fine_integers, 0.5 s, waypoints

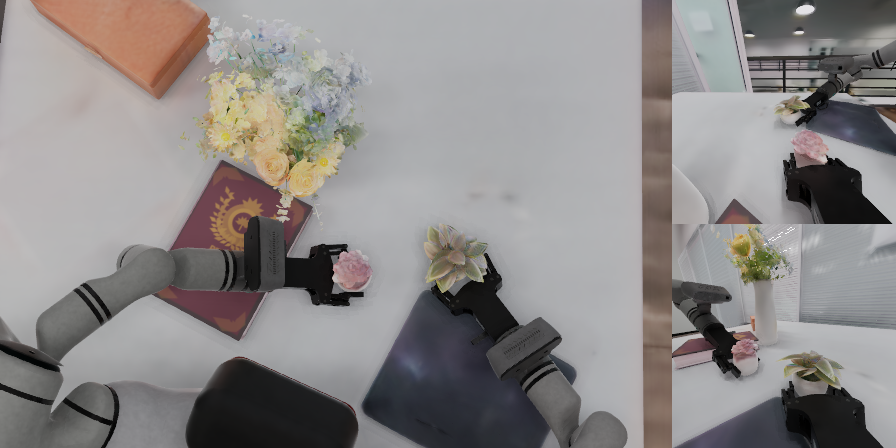R 364 -149 13, 53 77 -35, 82 -57 0, 60. L 290 -10 20, 36 -78 -52, -91 -42 0, 52. Camera 133 -51 1344, 16 7 -98, 39 -92 0
36406,-14914,1291,-19656,-10353,-13625,6009,29036,-1032,1991,19835,-12677,11211,5189

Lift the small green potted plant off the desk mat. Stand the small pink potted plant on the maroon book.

35817,-14203,4754,-19388,-10571,-13470,4768,29059,-232,5388,19995,-12518,11326,1078
